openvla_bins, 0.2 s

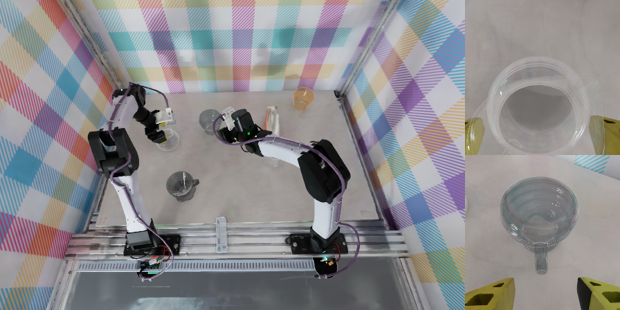R -28 -111 907, -50 -29 82, 79 -54 29, 45. L -302 -102 946, 33 38 86, 26 84 -47, 75. Camera 854, -1 -50 -87

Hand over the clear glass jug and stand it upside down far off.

128 127 128 128 128 128 125 128 128 128 127 128 128 94
